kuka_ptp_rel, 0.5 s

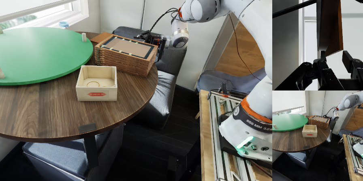R joints -39 65 -23 -82 112 80 -51, 606 -418 -1, 87 50 1, 0 -1 100, 36. Camera 295 485 391, 21 -74 -65, -93 -36 12

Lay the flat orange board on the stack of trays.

PTP_REL {A1 0.58, A2 -0.55, A3 0.41, A4 -0.88, A5 0.15, A6 0.57, A7 -0.44}
GRIP(36.2)
